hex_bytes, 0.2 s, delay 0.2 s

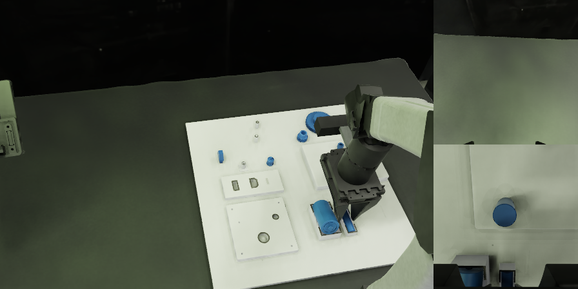R 248 684 384, -3 100 8, 99 2 16, 27. L -323 499 383, -15 72 68, 98 0 21, 73. Camera 714, 1 78 63, 100 -2 0

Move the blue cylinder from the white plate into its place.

8437D371281574F8A2A4C800800800800800800034
